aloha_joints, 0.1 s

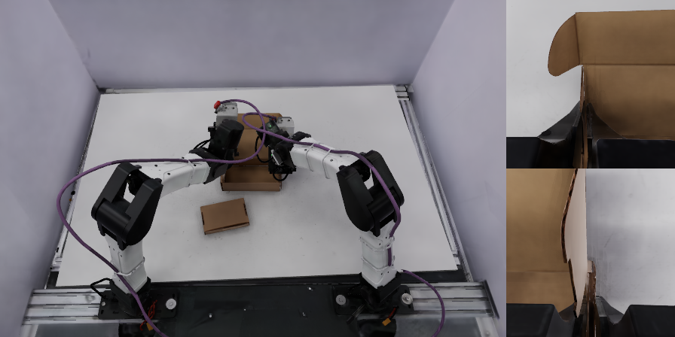R joints 34 115 82 -32 18 32, 386 -82 41, 50 -2 -86, -3 -100 1, 6. L joints -36 109 69 5 -33 -17, 453 86 104, 87 4 -48, 1 -100 -6, 1. Camera -176 -4 969, 52 0 -85, -2 -100 -1
[-0.621, 1.904, 1.208, 0.081, -0.572, -0.292, 0.01, 0.602, 2.009, 1.423, -0.553, 0.317, 0.558, 0.07]

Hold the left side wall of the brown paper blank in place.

[-0.622, 1.905, 1.208, 0.086, -0.587, -0.283, 0.00, 0.595, 2.011, 1.424, -0.570, 0.301, 0.569, 0.00]
